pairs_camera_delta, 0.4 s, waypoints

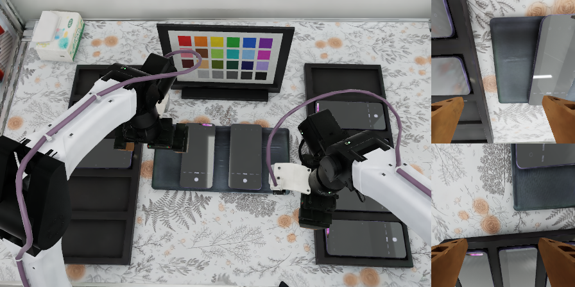R 191 110 819, -12 39 91, 13 -90 41, 88. L -134 8 865, 2 42 91, 100 4 -4, 97. Camera 863, -2 -42 -91

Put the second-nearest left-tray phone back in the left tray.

R: position x=+103 y=+54 z=-38 rotation rx=-1.9 ry=+4.0 rz=-7.0 grip=+1 | L: position x=+94 y=-8 z=+11 rotation rx=+1.4 ry=+0.4 rz=-0.9 grip=+1
